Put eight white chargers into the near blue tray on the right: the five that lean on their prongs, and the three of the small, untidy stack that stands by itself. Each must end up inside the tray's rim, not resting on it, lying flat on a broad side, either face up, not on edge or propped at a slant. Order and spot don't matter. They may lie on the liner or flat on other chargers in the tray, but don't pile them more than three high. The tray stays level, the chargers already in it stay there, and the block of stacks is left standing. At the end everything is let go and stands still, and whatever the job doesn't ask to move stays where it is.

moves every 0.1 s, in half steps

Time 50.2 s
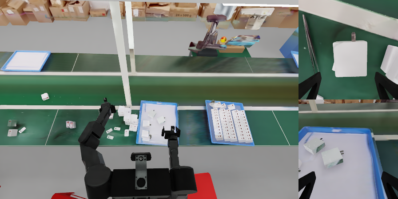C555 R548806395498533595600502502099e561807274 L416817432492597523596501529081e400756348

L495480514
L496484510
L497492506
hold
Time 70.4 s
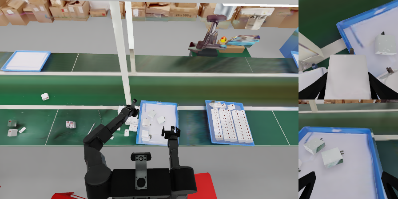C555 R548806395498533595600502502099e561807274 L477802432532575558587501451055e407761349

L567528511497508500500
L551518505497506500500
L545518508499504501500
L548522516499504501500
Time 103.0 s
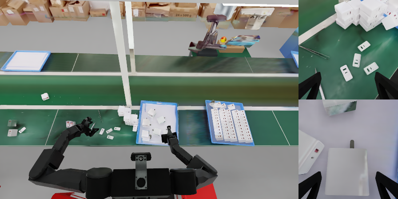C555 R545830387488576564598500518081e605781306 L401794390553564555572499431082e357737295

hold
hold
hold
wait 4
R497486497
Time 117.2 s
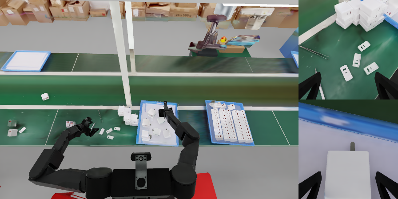C555 R541830446488576563598500519081e578757355 L401794390553564555572499431082e357737295

hold
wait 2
R498490496
R500478492
R494446486
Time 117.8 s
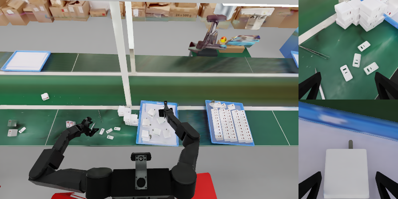C555 R542829445490578562599500517081e580756355 L401794390553564555572499431082e357737295

R497418480
R497402480504496504500
R490402476504494504500
R483428481504492504500
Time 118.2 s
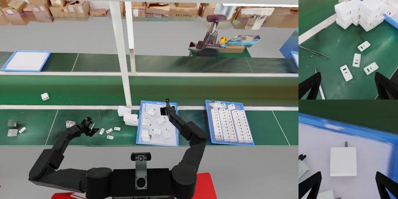C555 R543814441490578562599499517081e589751352 L401794390553564555572499431082e357737295

R481448488504494504500
R490474493
R493484496
R499488499e507506493
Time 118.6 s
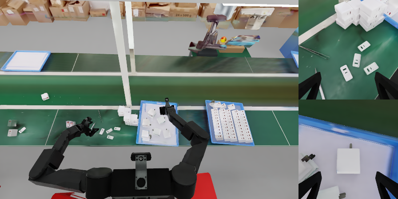C555 R542810440489577562598500518081e591749352 L401794390553564555572499431082e357737295

R500488497e507506493
R496494496
R496502490
R498504493
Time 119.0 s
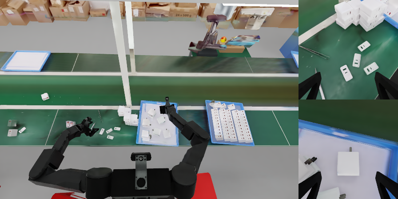C555 R542807441488576564598500518081e591749352 L401794390553564555572499431082e357737295

R503506494
R501506496
hold
hold
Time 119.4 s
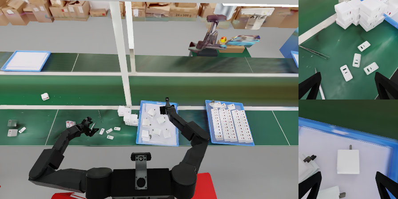C555 R542808440488577563598500518081e591750351 L401794390553564555572499431082e357737295

hold
hold
hold
hold
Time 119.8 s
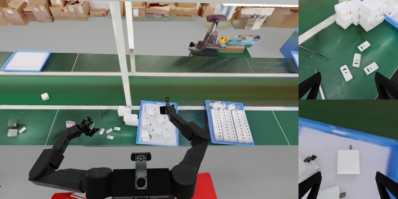C555 R542808440488577563598500518081e591750351 L401794390553564555572499431082e357737295

hold
hold
hold
hold
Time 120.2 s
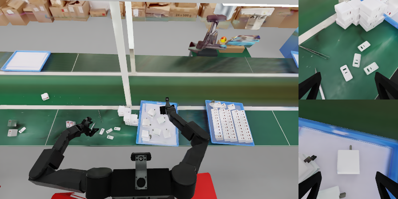C555 R542808440488577563598500518081e591750351 L401794390553564555572499431082e357737295

hold
hold
hold
hold
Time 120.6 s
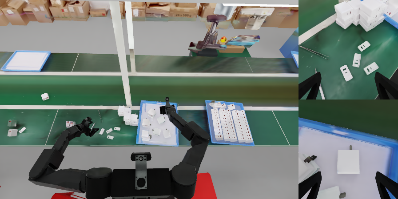C555 R542808440488577563598500518081e591750351 L401794390553564555572499431082e357737295

done
